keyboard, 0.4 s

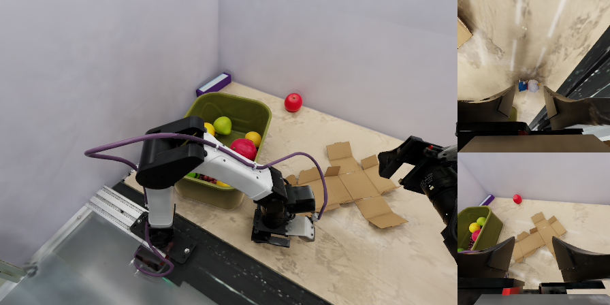R 390 439 332, 15 24 96, 96 19 -20, 86. L 100 720 282, 14 99 -2, -21 1 -98, 60. Camera 741, 1 78 63, 100 -1 0

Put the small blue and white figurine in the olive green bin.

L> a1 x21
